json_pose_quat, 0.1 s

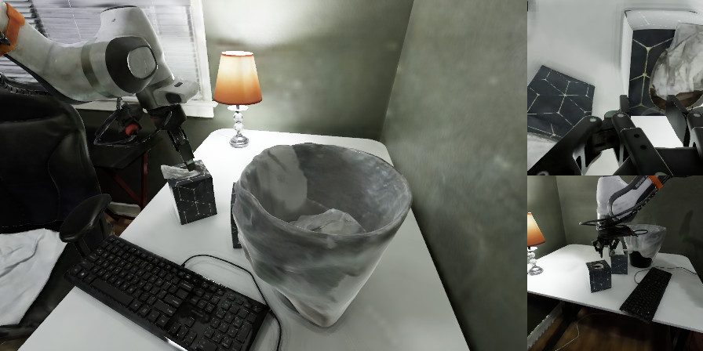R 657 -17 182, 16 -13 -98, 63 78 0, 40. Camera 173 -432 522, 78 33 -53, 39 -92 -1
{"arm": {"position": [0.657, -0.017, 0.182], "rotation": [0.098, 0.333, 0.937, -0.034], "gripper": 0.040}}

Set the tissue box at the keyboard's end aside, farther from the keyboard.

{"arm": {"position": [0.663, -0.024, 0.168], "rotation": [0.098, 0.338, 0.935, -0.034]}}
